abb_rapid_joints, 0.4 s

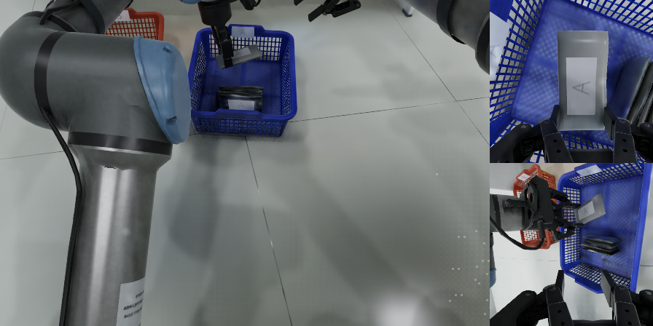R joints -82 -121 -71 -67 134 15, 723 -148 279, 4 71 -71, -4 -71 -71, 44. L joints -97 -145 -43 -83 81 66, 802 27 88, -4 -16 -99, -96 -27 8, 52. Camera 0 -3 703, 60 -2 -80, -1 -100 2
T_ROB_R: MoveAbsJ [-81.9,-121.3,-70.7,-66.7,134.3,15.3], vmax, fine, tool0;
T_ROB_R: g_MoveTo 44.5;
T_ROB_L: MoveAbsJ [-97.4,-145.1,-42.8,-83.1,80.7,65.8], vmax, fine, tool0;
T_ROB_L: g_MoveTo 52.1;

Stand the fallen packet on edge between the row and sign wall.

T_ROB_R: g_MoveTo 43.9;
T_ROB_L: MoveAbsJ [-94.1,-137.2,-55.7,-79.0,66.2,40.7], vmax, fine, tool0;
T_ROB_L: g_MoveTo 11.7;
